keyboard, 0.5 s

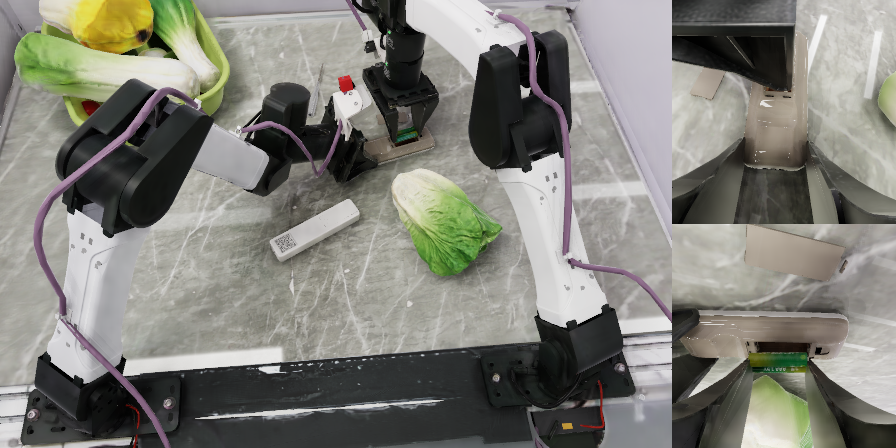R 118 672 562, 0 100 -2, 94 0 35, 43. L 56 691 531, 88 30 37, 39 0 -92, 49. Camera 715, 0 87 49, 100 0 0

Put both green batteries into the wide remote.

R> s1 x7 L> x15
